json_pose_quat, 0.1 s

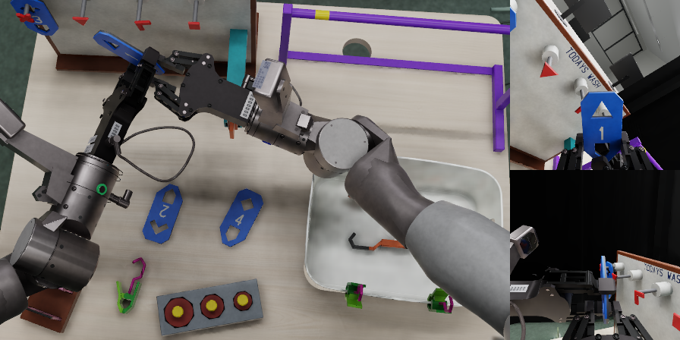R 467 163 236, 28 94 19, 96 -28 1, 23. L 470 176 247, 96 -28 1, -16 -51 84, 44. Camera 124 9 975, 28 2 -96, 7 -100 0
{"right": {"position": [0.467, 0.163, 0.236], "rotation": [0.457, -0.508, -0.386, -0.620], "gripper": 0.023}, "left": {"position": [0.470, 0.176, 0.247], "rotation": [0.428, 0.657, 0.247, 0.569], "gripper": 0.044}}

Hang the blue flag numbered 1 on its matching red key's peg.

{"right": {"position": [0.468, 0.162, 0.236], "rotation": [0.456, -0.508, -0.386, -0.621], "gripper": 0.025}, "left": {"gripper": 0.032}}
